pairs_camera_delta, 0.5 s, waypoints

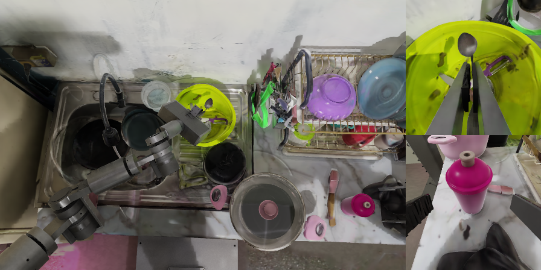R 607 233 1071, -81 13 58, 6 -95 29, 96. L -6 -81 1173, 44 -31 85, 76 63 -16, 3. Camera 1362, 0 -26 -96

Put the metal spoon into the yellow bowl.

R: position x=+0 y=+0 z=+0 rotation rx=-0.1 ry=+0.1 rz=+0.0 | L: position x=+6 y=+10 z=+61 rotation rx=-0.1 ry=-0.2 rz=+0.1 grip=-2
